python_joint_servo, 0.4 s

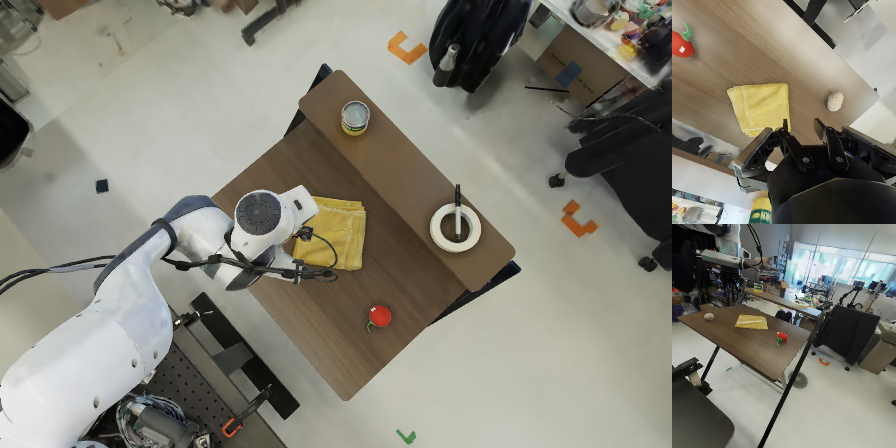R joints 10 38 2 -102 2 145 -29, 658 145 149, 6 7 -100, -61 79 1, 50. Camera 642 -61 1160, 11 14 -98, 77 -64 0
arm.servo_j([0.170, 0.669, 0.035, -1.786, 0.037, 2.532, -0.508])
arm.gripper.move(0.050)

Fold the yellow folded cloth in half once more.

arm.servo_j([0.177, 0.965, 0.044, -1.504, 0.003, 2.540, -0.577])
